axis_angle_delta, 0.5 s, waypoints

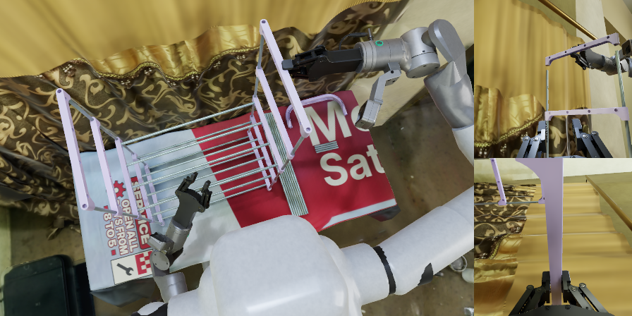R 401 -125 677, 14 99 -1, 0 1 100, 13. L 272 96 462, 55 -55 63, -74 -67 7, 31. Camera 121 44 1231, 23 -6 -97, -25 -97 0

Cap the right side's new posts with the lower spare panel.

right position: 0.4 -0.3 -0.8; rotation: 0.73 -0.01 -0.68 0.6; gripper: 0.0
left position: 0.0 0.0 0.0; gripper: 3.1
